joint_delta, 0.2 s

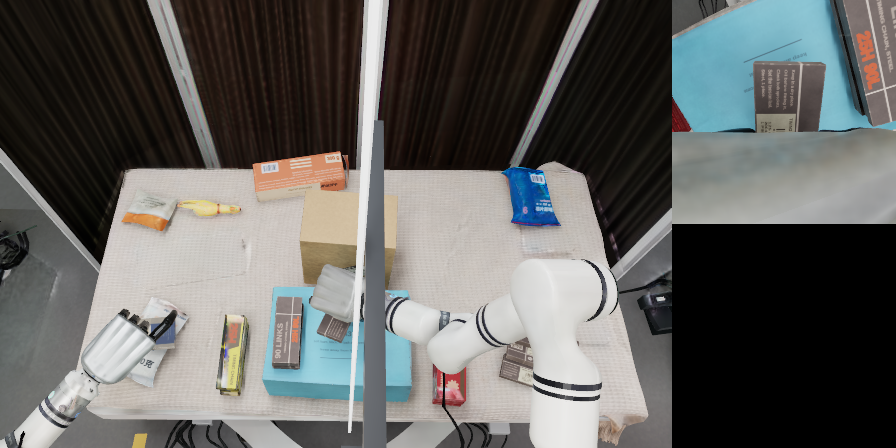R joints 104 -64 -9 -117 -31 40 -51, 353 26 195, -5 -2 -100, 35 93 -4, 47, tips -19 87 125, -34 125 144, -31 76 88, -43 78 70, -59 76 60. L joints 9 -88 -57 -47 -15 -95 170, 300 362 207, 56 -34 -76, 43 -66 61, 87, tips 2 72 139, 15 145 149, 19 75 87, 34 77 76, 49 78 63. Camera -33 17 1200, 49 2 -87, 3 -100 -1

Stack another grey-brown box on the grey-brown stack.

R513468528541461469506481t500500500m500500500 L500500500500500500500502t500501500i500500500m500500500
